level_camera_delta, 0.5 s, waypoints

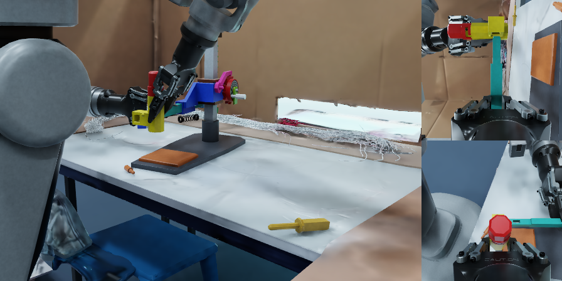R -107 159 841, -47 86 21, 43 1 90, 30. L -83 168 968, 90 1 -43, -1 100 -1, 20. Camera 272, 0 24 97, 100 -1 0

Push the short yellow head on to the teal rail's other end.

R505500509500500500470 L500500500500500500480
